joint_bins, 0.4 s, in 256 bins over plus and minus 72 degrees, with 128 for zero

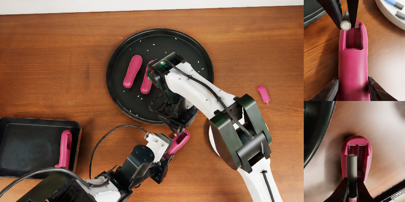R joints 35 136 110 -88 -10 72, 278 -13 55, -42 -8 -90, -54 -78 32, 9. L joints -43 90 12 39 4 -13, 215 20 31, 49 -59 -64, -61 -76 24, 30. Camera 29 37 925, 37 3 -93, 0 -100 -3

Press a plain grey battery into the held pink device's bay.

128 132 129 127 127 128 0 128 128 128 128 128 128 49
